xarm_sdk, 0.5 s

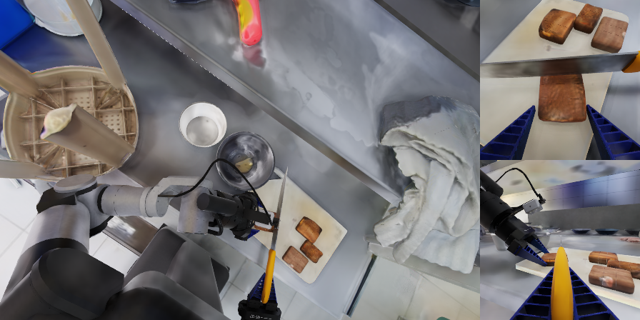R 151 -147 68, 90 37 21, 38 -92 0, 19. L 279 -47 31, 27 -71 -65, -94 -35 0, 72. Camera 213 147 760, 24 -5 -97, 56 -81 18
right.set_servo_cartesian([151.4, -146.9, 68.5, 0.1, -78.1, -157.7])
right.set_gripper_position(157)
left.set_servo_cartesian([278.5, -47.2, 30.7, -179.7, -49.7, -69.8])
left.set_gripper_position(592)

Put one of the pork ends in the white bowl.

right.set_servo_cartesian([151.4, -146.9, 68.4, -0.3, -78.1, -157.3])
right.set_gripper_position(0)
left.set_servo_cartesian([278.0, -48.5, 30.3, -179.7, -50.1, -69.9])
left.set_gripper_position(509)
